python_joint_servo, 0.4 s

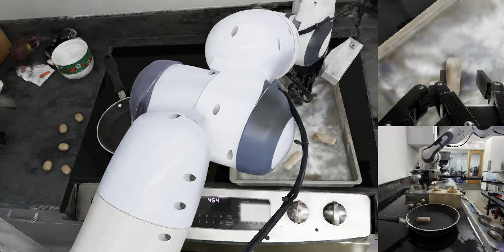R joints -24 61 3 -68 -3 128 -82, 695 -282 28, -2 1 -100, -87 50 2, 46. Camera -4 -208 872, 56 22 -80, 14 -98 -17
arm.servo_j([-0.420, 1.061, 0.053, -1.188, -0.044, 2.239, -1.427])
arm.gripper.move(0.046)

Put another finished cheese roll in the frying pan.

arm.servo_j([-0.418, 1.105, 0.052, -1.127, -0.046, 2.238, -1.431])
arm.gripper.move(0.047)
